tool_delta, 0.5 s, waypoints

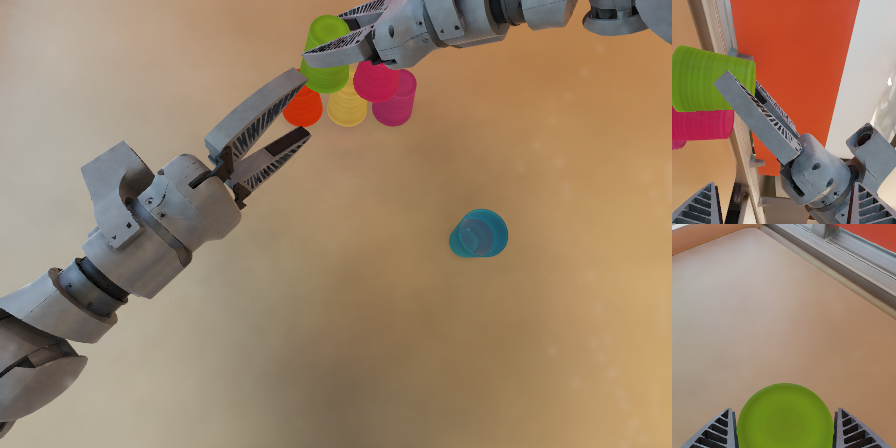R 4 437 360, -66 68 32, 52 11 85, 62. L -30 366 210, 68 7 73, -1 -99 10, 85. Camera 626, 4 97 23, 100 -4 0

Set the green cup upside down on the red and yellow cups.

R477509532497495486495 L500500500500500500499
